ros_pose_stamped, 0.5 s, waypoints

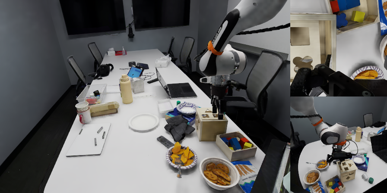R 363 -179 187, -13 16 -98, -62 76 21, 88. Camera 110 551 656, 66 -62 -43, -71 -70 -8
pose: {position: {x: 0.3627, y: -0.1785, z: 0.1867}, orientation: {x: 0.332, y: -0.938, z: -0.098, w: 0.035}}
gripper: {position: 0.0879}

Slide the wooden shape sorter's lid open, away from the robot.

pose: {position: {x: 0.3636, y: -0.1798, z: 0.1376}, orientation: {x: 0.331, y: -0.938, z: -0.098, w: 0.035}}
